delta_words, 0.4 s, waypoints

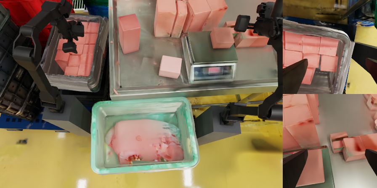R 484 646 568, 7 64 76, 100 0 -9, 86. L -340 868 597, 15 99 -8, 11 -10 -99, 86. Camera 916, 1 94 35, 100 -1 0

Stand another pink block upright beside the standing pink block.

R right 0 tipaway 0 L left 31 down 169 near 1 tipnear 4 cw 11 tipleft 8 open 1
